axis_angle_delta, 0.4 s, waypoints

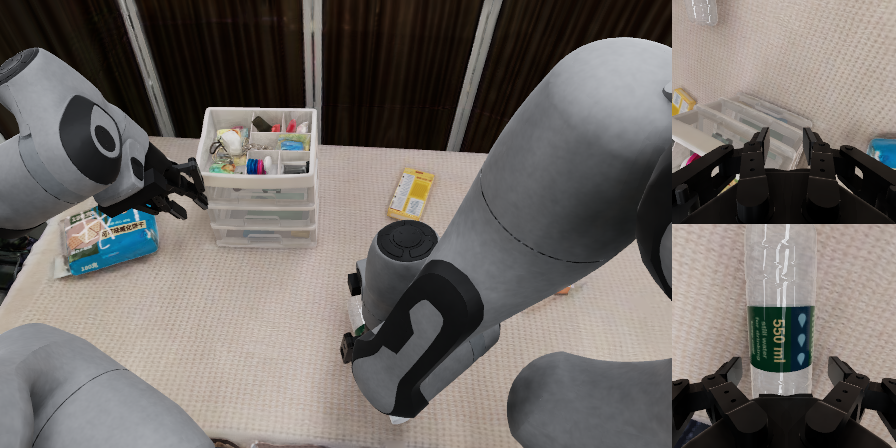R 221 -40 41, 0 0 -100, 32 -95 0, 85. L 396 304 198, 21 -33 -92, -29 88 -38, 34. Camera -110 19 793, 63 4 -77, 7 -100 0

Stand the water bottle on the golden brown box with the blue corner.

right position: -0.1 0.2 -1.1; rotation: 0.98 -0.20 -0.06 0.3; gripper: 8.5
left position: -0.5 0.0 0.0; rotation: -0.13 0.95 0.28 1.0
